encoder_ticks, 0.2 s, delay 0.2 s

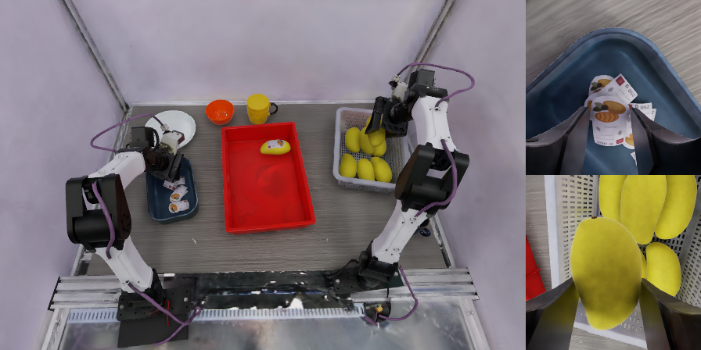R joints -23 108 100 -56 -18 -4, 414 -418 182, 51 13 -85, -17 -95 -25, 55. L joints -1 104 67 -23 17 26, 407 267 59, 46 -29 -84, -52 -85 1, 41. Camera -162 21 923, 52 -6 -85, -11 -99 0
1790,3273,3185,1416,1842,2004,55,2039,3237,2812,1785,2237,2346,41

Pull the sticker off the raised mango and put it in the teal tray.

1777,3320,3058,1547,2022,1979,16,2045,3254,2813,1818,2231,2331,0
